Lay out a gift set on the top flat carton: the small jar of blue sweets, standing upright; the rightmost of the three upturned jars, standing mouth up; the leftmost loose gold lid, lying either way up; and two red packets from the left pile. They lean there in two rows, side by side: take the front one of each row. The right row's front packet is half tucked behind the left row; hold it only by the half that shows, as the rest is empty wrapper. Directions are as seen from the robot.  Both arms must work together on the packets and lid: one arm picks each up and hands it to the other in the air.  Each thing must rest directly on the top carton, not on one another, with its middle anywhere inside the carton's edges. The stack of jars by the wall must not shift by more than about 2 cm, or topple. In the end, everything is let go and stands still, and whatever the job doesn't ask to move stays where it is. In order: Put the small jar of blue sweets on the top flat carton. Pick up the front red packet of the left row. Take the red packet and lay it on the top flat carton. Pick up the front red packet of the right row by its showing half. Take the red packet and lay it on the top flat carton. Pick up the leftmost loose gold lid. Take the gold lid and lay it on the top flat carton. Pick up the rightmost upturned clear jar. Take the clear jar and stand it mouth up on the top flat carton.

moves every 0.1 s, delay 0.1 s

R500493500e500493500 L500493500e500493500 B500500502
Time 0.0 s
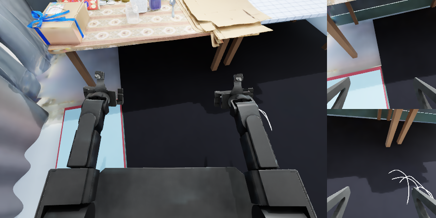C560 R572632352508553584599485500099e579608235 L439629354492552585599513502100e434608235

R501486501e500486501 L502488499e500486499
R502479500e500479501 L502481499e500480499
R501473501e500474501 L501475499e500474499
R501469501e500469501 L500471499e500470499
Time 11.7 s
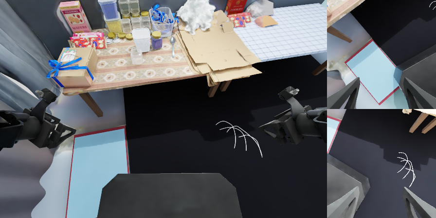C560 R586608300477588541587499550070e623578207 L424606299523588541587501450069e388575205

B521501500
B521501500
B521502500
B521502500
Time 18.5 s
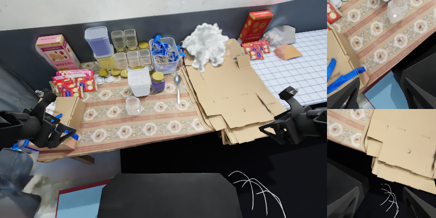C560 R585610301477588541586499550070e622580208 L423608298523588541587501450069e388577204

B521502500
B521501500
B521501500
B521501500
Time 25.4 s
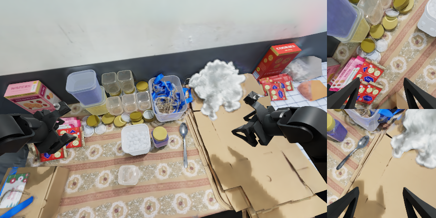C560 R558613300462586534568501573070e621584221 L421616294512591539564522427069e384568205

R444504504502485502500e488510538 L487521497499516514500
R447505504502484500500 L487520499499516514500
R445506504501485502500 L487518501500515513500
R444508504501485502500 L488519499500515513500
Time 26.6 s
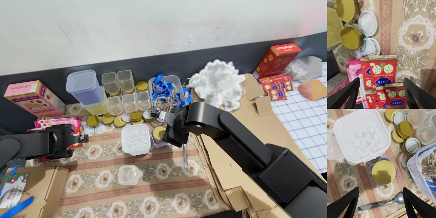C560 R500625298455589510526502597070e591598255 L412640296494593537512538408069e381566216

R500506503500499494500 L498507503
R504504504 L500503502
R504503503 L501502502
R504502503 L501502502
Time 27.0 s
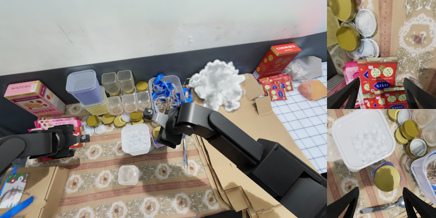C560 R499626298458590510525501597070e589597258 L411642296494593537512537408069e382568216

R504502503 L501502502
R504502503 L501502502
R504502503 L501501501
R502500502
R502499501
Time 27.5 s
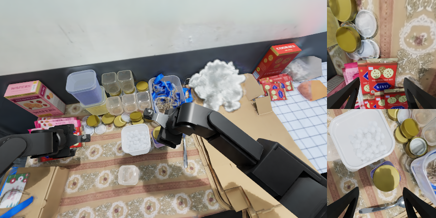C560 R500626298459591510525501597070e589597259 L412642296494593537513537408069e382568217

R501500501
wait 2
R501502501 L499502501
R500505503 L498504500
R500507503 L498505499501500500500
R500505502e505493509 L499504498
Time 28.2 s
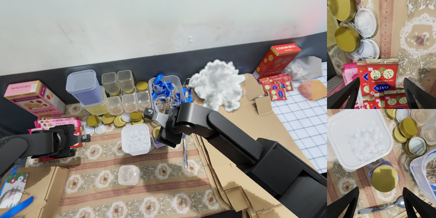C560 R500628299460591510526500597070e589597260 L411643297494592539512539409069e382568217

R499505502e506492511 L500506496
R502506503 L500508497
R501508502 L500508498
R500506500 L499504500
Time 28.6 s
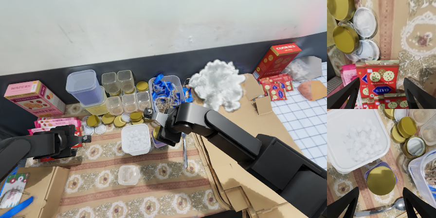C560 R499630301460591511525500597070e590595262 L411646297494592538512538408069e383569217

R499505500 L499503502501501500500
R497505501e502495508 L499505502
R497506502e502494509 L499506501
R500507502 L499506502
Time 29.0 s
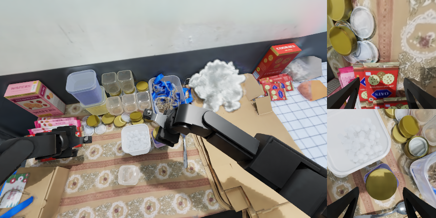C560 R498632301460591511525499597070e590595263 L411647298495592539511539409069e383570218

R500508500 L499506503
R499507498 L500506502
R498506498 L500506502
R497507498 L499506502
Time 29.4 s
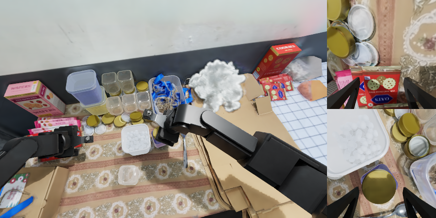C560 R498634302460591511525500597070e590594265 L411650299494592539511539409069e384571219

R496507498 L499506501
R496507498 L499505502
R495507498 L500505502
R494506497 L500503502
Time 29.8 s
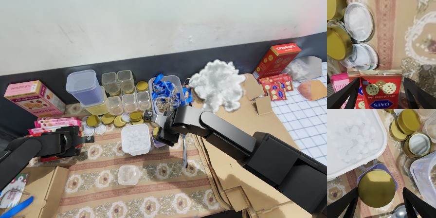C560 R499637303461591511526499597070e589594265 L410652300494592539511539409069e385572220

R494503497 L500503500
R493500496e497499503 L499502501
R500500500500500500500 L500500500
R500500500
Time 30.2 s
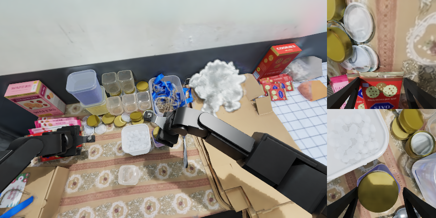C560 R498638302461592511525499597070e589594265 L411652300495592539511539409069e385573221

hold
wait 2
L500501500
R499500498499501501495 L500501500500500500495
R499500498499501501495 L500501500500500500495
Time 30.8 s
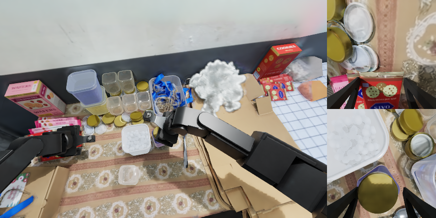C560 R498638303461591511526499597069e589594266 L411653300495592539511539409067e385573221

R500500498499500500493 L500500500500500500493
R500500499499500500493 L500500500500500500493
R499500499500500501493 L500500500500500500493
R500500499500500500493 L500499500500500500495
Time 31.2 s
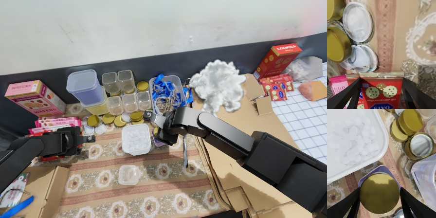C560 R498638303460591511526499597058e589594266 L411653300495592539511539409063e385573221

R501500499499500500493 L500499500500500500495
R500500499500500500493 L500499500500500500506
R500500499500500500495
R500500499500500500495
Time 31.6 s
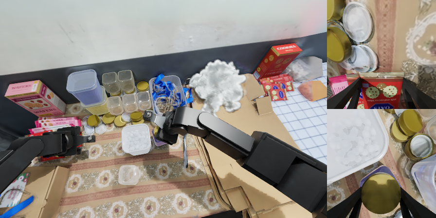C560 R498638303460591511526499597056e589594266 L411653300495592539511539409063e385573221

R500500499500500500506
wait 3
R501498498 L502499500
R502495498 L504498500
R509487494 L512496500
R514480490 L519493500
R525472491 L529491499
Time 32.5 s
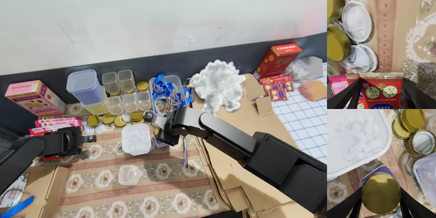C560 R502636300463592510526500597056e593592264 L413653300492592538512538408063e386574221

R531468493 L534487500502502498500
R548474499 L534477495502502498500
R559481502 L532468489
R570488506e558460485 L533459487501503494500
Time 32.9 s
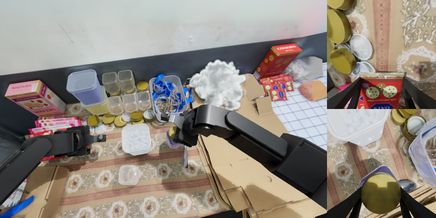C560 R520629299461592509526501597056e609585259 L424646298493592538511539408063e388577220

R571491508e554457483 L534457484500504489500
R572491509 L536458493500506482500
R572491512 L541462498498508475500
R575495510 L536465505498508474500
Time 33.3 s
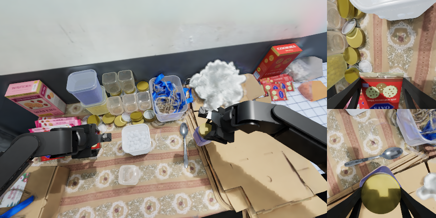C560 R547626301459591510524500597056e628569252 L444633292524592531514529405063e388577219

R577498510499502498500 L536464513499507472500
R577497511500503498500 L535466513498507471500
R577497512500503498500 L536471510497506471500
R579496512500503498500 L540472510496506470500
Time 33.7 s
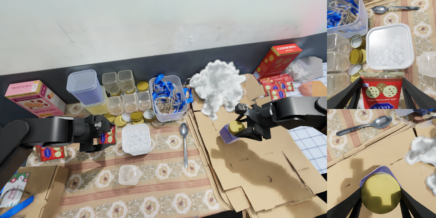C560 R575625303458590508523502597056e640553246 L462618295566572523513519403063e390578224

R580497514501503497500 L545472508495508468500
R574499515502503497500 L543473510495507469500
R566499517502504498500 L544475507494507469500
R544507516502504499500 L545476506494508469500
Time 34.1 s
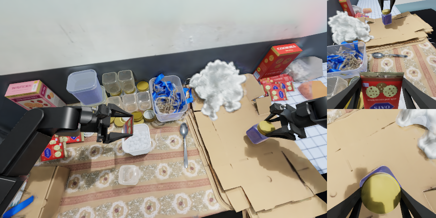C560 R602628305459591507523503597056e643546243 L481605298594533509507509401062e398586233

R527513514502504499500e496511503 L544475507494508470500
R509513510e495514504 L534481507496506477500e523511523
R495512509502501502500 L525487505497504484505e513504519
R494510502 L509497500498503494500
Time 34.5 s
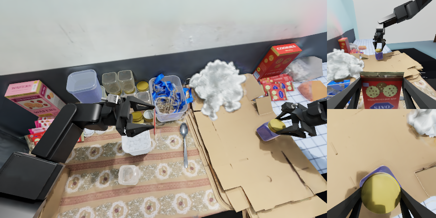C560 R611633308461592510526500597056e643547244 L496597300600498499499502400062e409593240

R497504501 L502499501
R498501501 Le493493504
R497501502 Le490491505
R500493501500500501525 L497501498
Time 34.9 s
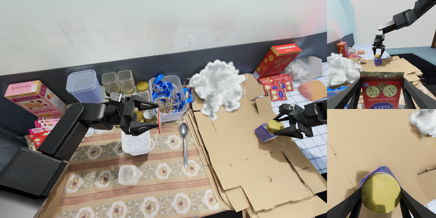C560 R611635308461592510527501596056e642549244 L498598301600493497497500400062e409595244

R503485500500500501525 L494500500
R500473499501499503515 L497499500
R499463499502499504500 L498499500e490491504
R475466500504497509500 Le490491505
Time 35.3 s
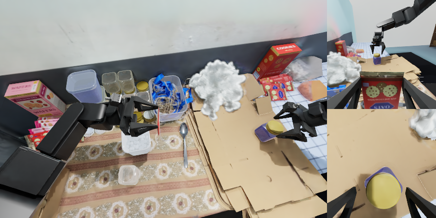C560 R610628307457590510528503596079e643547242 L497598302600494499499501400062e407593245

R451475498504495515500 L500500497
R430483494503493520500 L502498499
R423486495504493522500 L503498499
R417486496504493523500 L502499499
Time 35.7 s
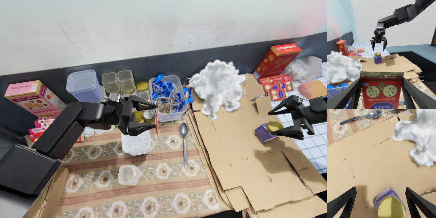C560 R590620306436576511522504597079e643548241 L497598301600496497497501400062e405591246

R418486494504493522500 Le495494504
R420484495504493523500 Le494494504
R420483494504493523500 L498500500
R421483495504494523500e473546506 L498500501
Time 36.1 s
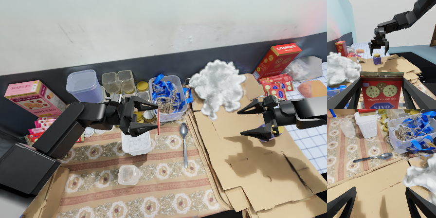C560 R559615304416553509513505599079e636561243 L497598301600495497497501400062e404591247

R421483493504494523500e468549506
R422483495504494523500
R424483494504494522500
R428484495504495521500
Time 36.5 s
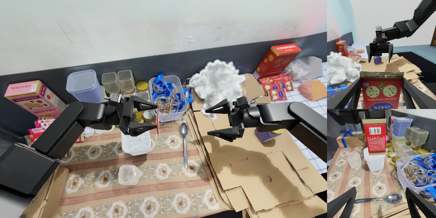C560 R530610303403524504505503600079e623579247 L497598301600495497497501400062e404590247

R431484495503495521500
R449490495501496515500
R466495498500497509500
R486499501501499503500
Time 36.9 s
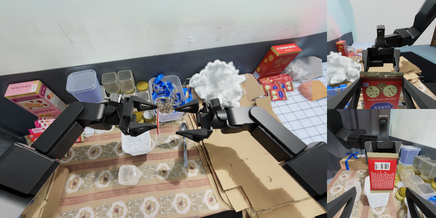C560 R508604300400500499499500600079e610591250 L497598301600495497497501400062e404590247

R496500503 Le496496502
R497498502 Le497496502
R497497502
R497498501
